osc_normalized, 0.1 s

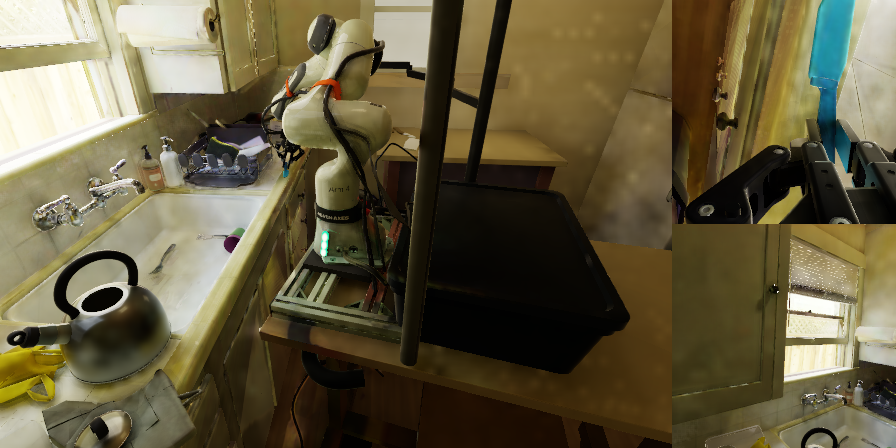R 410 -547 49, 26 11 -96, 86 43 28, 15. Camera -247 763 600, 27 -82 -51, -95 -31 0

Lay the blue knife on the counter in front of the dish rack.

[0.011, -0.003, -0.009, 0.000, 0.000, 0.000, 1.00]
